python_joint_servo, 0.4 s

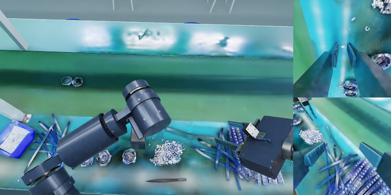R joints 140 -76 13 112 26 -71 -139, 405 -76 109, 46 51 -73, 75 -66 1, 74. L joints -123 -93 145 -87 -26 108 29, 421 209 12, 0 0 -100, -100 -2 0, 18. Camera 233 179 621, 50 2 -87, 4 -100 0
right.servo_j([2.450, -1.327, 0.221, 1.958, 0.455, -1.247, -2.420])
right.gripper.move(0.074)
left.servo_j([-2.142, -1.631, 2.538, -1.519, -0.453, 1.886, 0.503])
left.gripper.move(0.018)

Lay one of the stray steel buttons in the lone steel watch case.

right.gripper.move(0.073)
left.servo_j([-2.142, -1.632, 2.537, -1.519, -0.451, 1.886, 0.504])
left.gripper.move(0.000)
